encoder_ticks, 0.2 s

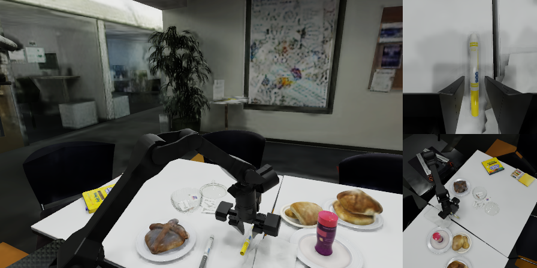R joints -28 133 94 -38 -8 -32, 437 -204 31, 27 2 -96, 8 -100 0, 30. Camera -165 -434 538, 80 53 -28, 54 -84 -2
1730,3556,3118,1610,1955,1686,30

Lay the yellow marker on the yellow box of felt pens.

1733,3579,3122,1633,1956,1690,30
